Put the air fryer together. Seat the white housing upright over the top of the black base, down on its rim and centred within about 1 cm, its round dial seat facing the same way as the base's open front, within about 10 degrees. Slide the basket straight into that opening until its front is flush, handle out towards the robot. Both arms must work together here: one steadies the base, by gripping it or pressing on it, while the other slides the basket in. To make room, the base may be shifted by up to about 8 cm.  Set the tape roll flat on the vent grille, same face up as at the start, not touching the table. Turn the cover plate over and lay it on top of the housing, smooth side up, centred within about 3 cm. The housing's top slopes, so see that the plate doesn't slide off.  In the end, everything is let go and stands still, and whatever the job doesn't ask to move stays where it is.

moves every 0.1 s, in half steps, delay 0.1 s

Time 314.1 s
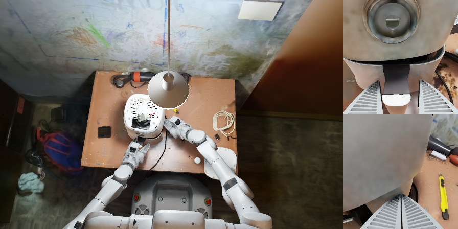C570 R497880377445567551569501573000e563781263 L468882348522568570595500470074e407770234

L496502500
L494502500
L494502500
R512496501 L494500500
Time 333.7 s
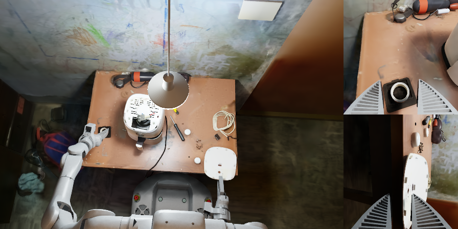C570 R579899296508543590505410542039e568779199 L407880366513578561598499480067e396758248

R497500510 L496468472
R496500504 L497474476
R496500504 L497480480
R496498504 L497484482
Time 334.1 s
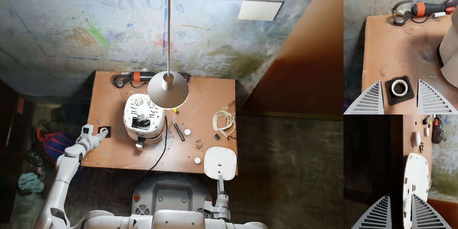C570 R579900296508543590505410542039e568779201 L407873362513578561598500479067e393754242

R498498506 L499486486
R500498504e488500503 L499488488
Re488500503 L499490490
R498504494 L497492490
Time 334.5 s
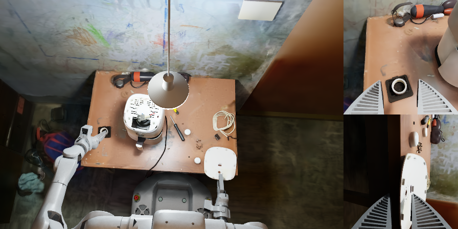C570 R579899298508542591506409541039e567779201 L406870360513578561598500479067e391752240

R498504494 L498492492
R504502496 L498492492e499500486
L500494492e501502488
R502500500500498500461 L504500492
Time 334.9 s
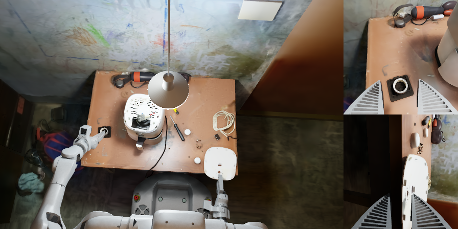C570 R578900297508542590506409542039e566779201 L406868360513578561598500480067e391751238

R500498500500498500461 L502502496
R502500500500500500481
R502500500500500500492
R502502500500500500492
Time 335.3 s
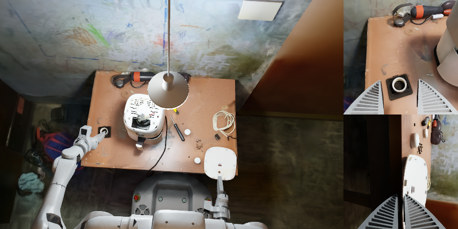C570 R578899297508542590506409542010e566779201 L406868359513579561598500480067e391751238

R502502500500500500492
hold
hold
hold
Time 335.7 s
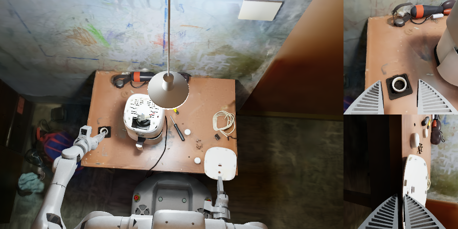C570 R578899297508542590506409542009e567779200 L406868359513579560598500480067e391751238

hold
R500492500
R500482500
R502464496500500502492
R502454494500500504492
R502448494501504514494
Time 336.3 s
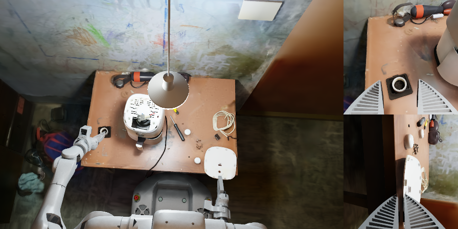C570 R578895298507542591507409541007e569776195 L406868359513579560598500480067e391751238

R500446498503508524495
R496442502506510534500
R494440504506512538500
R494438506504512540496
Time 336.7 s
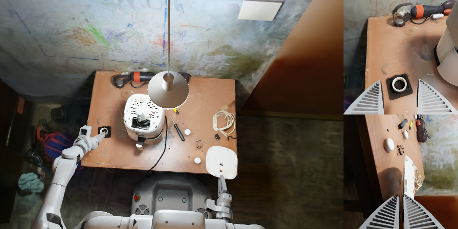C570 R578884298505541591526411538005e574770186 L406868359513579560598500480067e391751238

R492440508504510540496
R492438508506510538496
R492440508506512538496
R490440509506510538496
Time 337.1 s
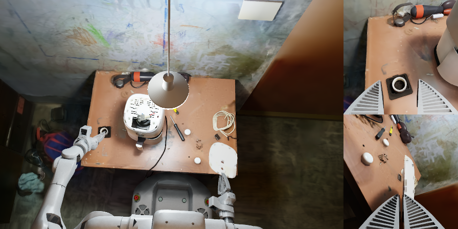C570 R577873300503539592551421532005e578764180 L406868359513579560598500480067e391751238

R488440509504510538496
R489442511504508538496
R489444511504508540496
R489444513502508540496
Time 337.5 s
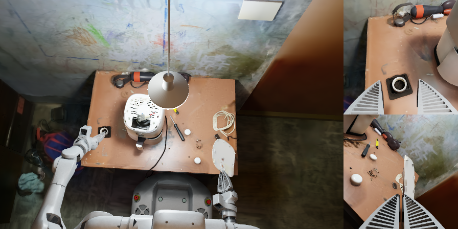C570 R575863301499537593573437526005e580760175 L406868359513579560598500480067e391751238

R487444513502506538496
R485446513500504538496
R487448513500504540496
R485448515500504540496
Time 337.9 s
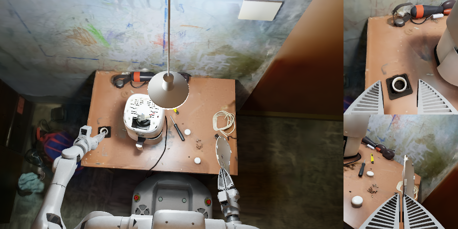C570 R573853304494536593588459522005e583756173 L406868359513579560598500480067e391751238

R483450515500502538496
R481450517500500538496
R483450517498500540496
R483452517498500540496
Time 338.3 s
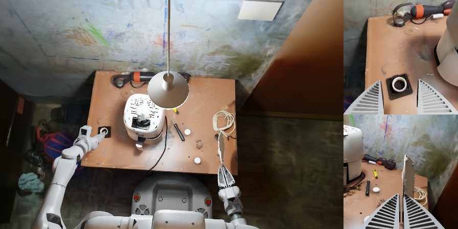C570 R570844306486535593597485520005e587752171 L406868359513579560598500480067e391751238

R479452515498498538496e516488497
R481454517498498538496e514490499
R481454517498500540496
R481458515498498538496
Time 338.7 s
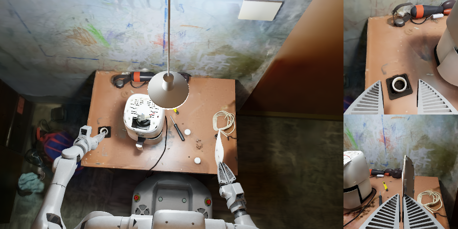C570 R567835309476531592597513521005e591750171 L406868359513579560598500480067e391751238

R481458515498498538496
R481458517496498538496
R479458515496498538496
R473458520496496538496
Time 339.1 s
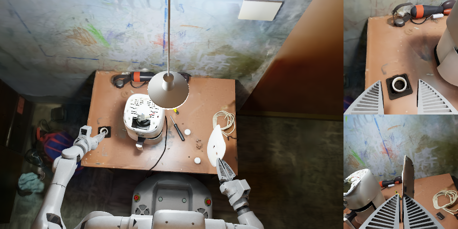C570 R563827313468525591589540520005e595749172 L406868359513579560598500480067e391751238

R469462524494496538496
R462460534492492537496
R456458541492490537496
R447460547494486532496
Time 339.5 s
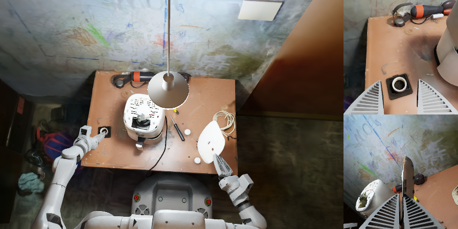C570 R558820317459520589575563520005e599750175 L406868359513579560598500480067e391751238

R443462551494486530496
R458470541495490520496
R456472539495488518496
R448472543491486523496
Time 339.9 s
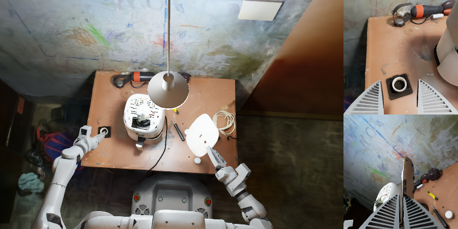C570 R550815325450516585561577521005e603754182 L406868359513579560598500480067e391751238

R445470545493486522496e507538548
R443470545493484520496e503542552
R443472549491484523496
R449474549493486520496
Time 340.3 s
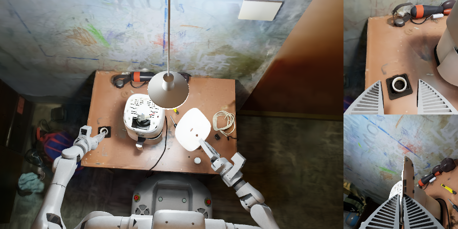C570 R540810333440513579546586521005e605760191 L406868359513579560598500480067e391751238

R449474549493486520496
R447472551491486523496
R449472551493486520496
R449474551495486518496
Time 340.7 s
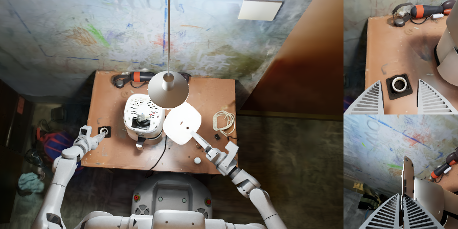C570 R530806341431508572531593519005e605768204 L406868359513579560598500480067e391751238

R445474551493484520496
R451474547495486518496
R449480547497486516496
R441488546497486516496
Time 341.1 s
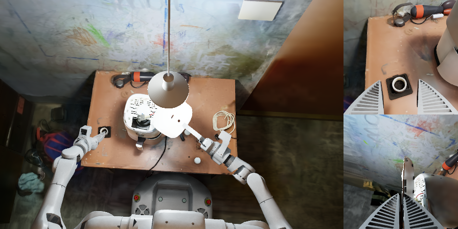C570 R520804349424503565517597516005e603775218 L406868359513579560598500480067e391751238

R452486539499488512496
R450492537500488508496
R440504536500486508496
R450504531500488506496
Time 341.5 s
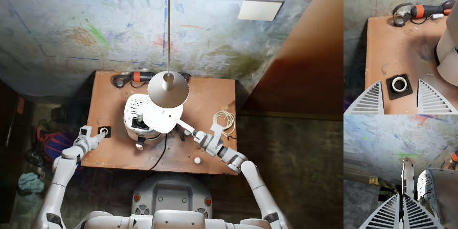C570 R510805356418499558509599515005e597779232 L406868359513579560598500480067e391751238

R452502533502488506496
R448508527502488504496
R450506529500488504496
R471498520500494502496
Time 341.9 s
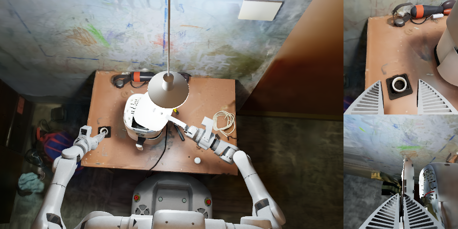C570 R501808361414496551504599515005e591781244 L406868359513579560598500480067e391751238

R475498516502494502496e474502532
R473504512502494502496e472502534
R473500516500494504496
R477498511500494502496
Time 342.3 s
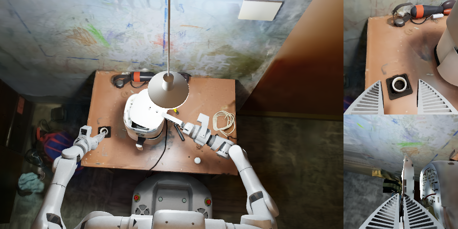C570 R496809364413494548502599516005e586782251 L406868359513579560598500480067e391751238

R480498507
R484498505502496500496
R484502503
R486500507500496502496
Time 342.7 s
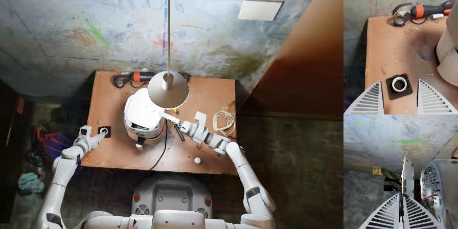C570 R493810365412494546501599516005e583781255 L406868359513579560598500480067e391751238

R486500505
R486498505
R488498501502496500496
R492498500
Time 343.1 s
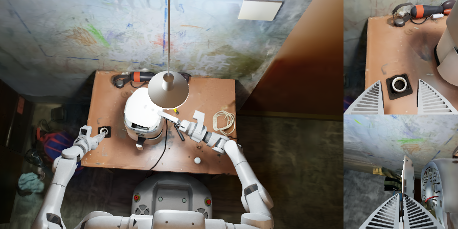C570 R491811366411493545500599515005e582781258 L406868359513579560598500480067e391751238

R496496502
R496496498
R496498496
R496498496
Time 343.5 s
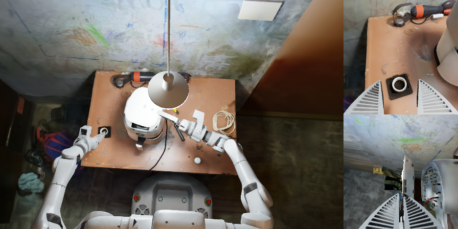C570 R491811367411493545500599516005e581781259 L406868359513579560598500480067e391751238

R496498498
hold
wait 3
R500506500
R500512500
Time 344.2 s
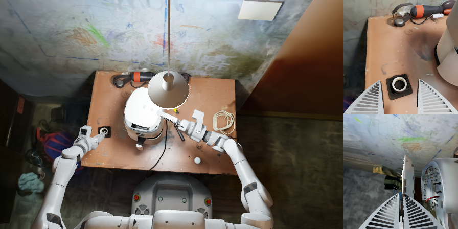C570 R490811366411493544500599516005e581780259 L406868359513579560598500480067e391751238

R502522502
R502528504
R504530506
R504528506
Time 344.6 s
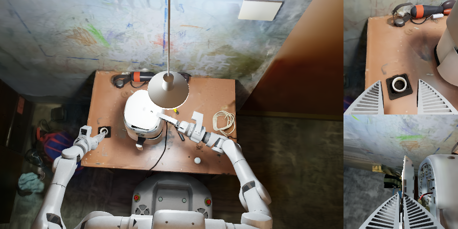C570 R490815365410493543500599516005e580780261 L406868359513579560598500480067e391751238

R502516508500502500514
R502506508
R502504506498502496508
R502512504495502490500
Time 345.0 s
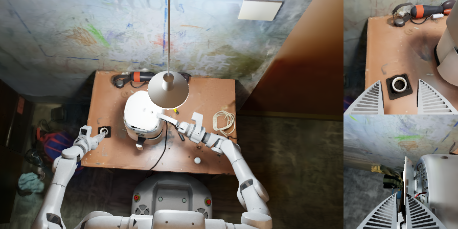C570 R490818366410493543500599516016e578780262 L406868359513579560598500480067e391751238

R506520502491502481500
R508528498486502475500
R508516496491500485500
R506516494489500483500
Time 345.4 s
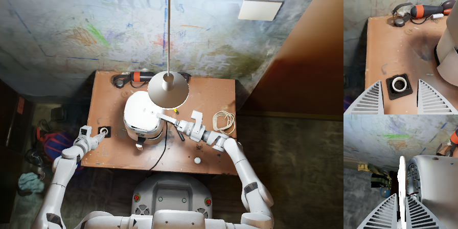C570 R490821366410508544513599510014e582780259 L406868359513579560598500480067e391751238

R506520500487502477500
R504512498491502485500
R502512496491500485500
R504514498489502481500
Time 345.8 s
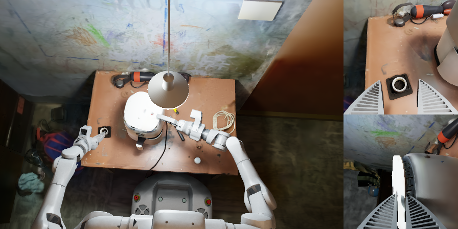C570 R490824366412522543527596504014e584780257 L406868359513579560598500480067e391751238

R504508500489502481500
R502512498489500481500
R500512500489500479500
R500506502491500481500e479502511
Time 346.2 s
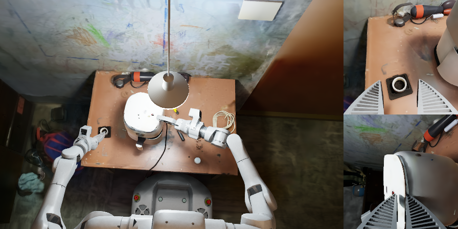C570 R490827366417538541540591497015e584780257 L406868359513579560598500480067e391751238

R502504502495500488500e482502505
hold
R502504498
R502504500
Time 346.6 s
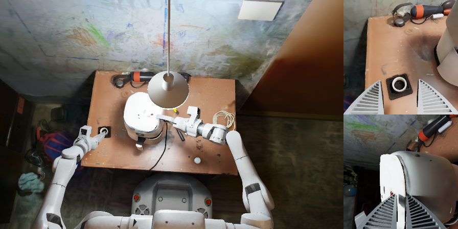C570 R490827366420545539546588494015e582780259 L406868359513579560598500480067e391751238

R502504500
R502504500
R502504500
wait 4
R506502498
R510502495
R516502493
R521502491
R525500486
R529496484
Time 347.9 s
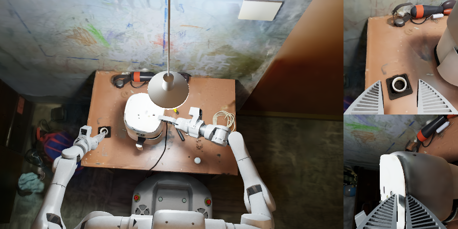C570 R493827365420545540547588494015e584780257 L406868359513579560598500480067e391751238

R535486480
R543480477
R548476473
R548476473
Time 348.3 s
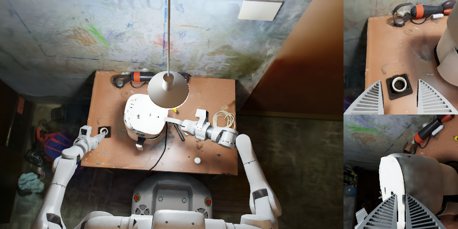C570 R501825362420545540547588494014e589780253 L406868359513579560598500480067e391751238

R541482476
R531486478
R525486482
R519486485
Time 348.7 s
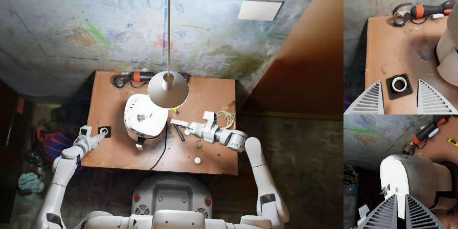C570 R509822358420545540547588494014e595779249 L406868359513579560598500480067e391751238

R515488487
R511490489
R510490491
R508490494
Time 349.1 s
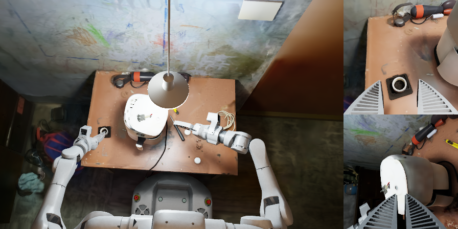C570 R513820356420546540547588494014e597778247 L406868359513579560598500480067e391751238

R506490494
R506490494
R506490494
R504492496
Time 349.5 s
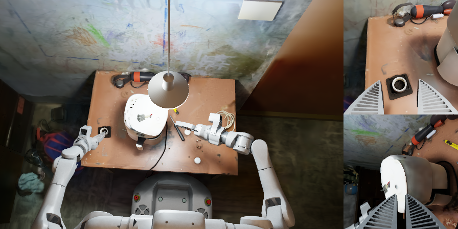C570 R515820355420546540547588494014e599777247 L406868359513579560598500480067e391751238

R500492498
R496492498
R496494500e492504498
R498494500
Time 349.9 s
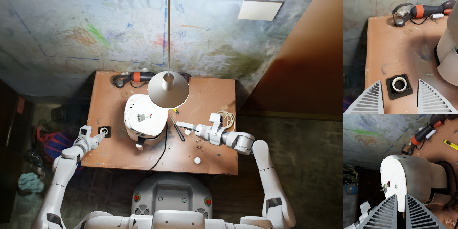C570 R515819355420545540547588494014e599777246 L406868359513579560598500480067e391751238

R496496498
R500500500
hold
hold
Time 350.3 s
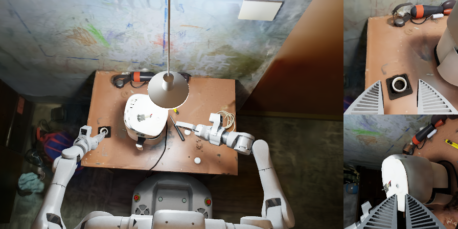C570 R515819354420545539547588494014e599778246 L406868359513579560598500480067e391751238

hold
R500502500506498498500
R498504498514496495500
R494504492524492493507
R496506492531492490507
R496506492535490490509
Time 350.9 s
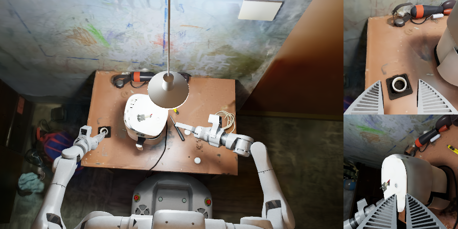C570 R515820354421544542551586507017e599778243 L406868359513579560598500480067e391751238

R493508490535490490506
R491508488533490488509
R491508488533490488507
R491508488533488490509
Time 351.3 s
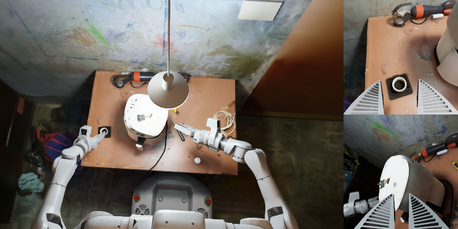C570 R514822353421540547557576531027e601777237 L406868359513579560598500480067e391751238

R493508488533488490506
R493508490535490488508
R491508490535490488506
R491506488535488490509
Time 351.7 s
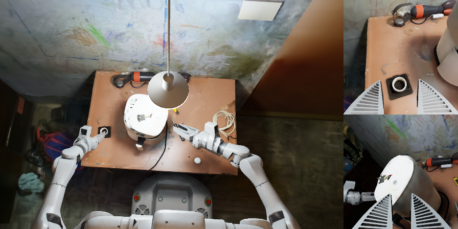C570 R513825351421535550560560552036e603776232 L406868359513579560598500480067e391751238

R493508488533488490507
R495512488533490488509
R495510490535490488506e487506483
R493510488535488490508e483508485
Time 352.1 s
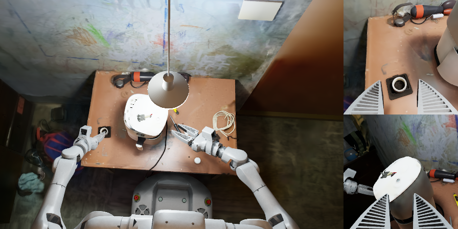C570 R513827350420530552560539570046e603776228 L406868359513579560598500480067e391751238

R491510488533488490506
R491510488533490490509
R491506490533490490507
R491506490535488490509
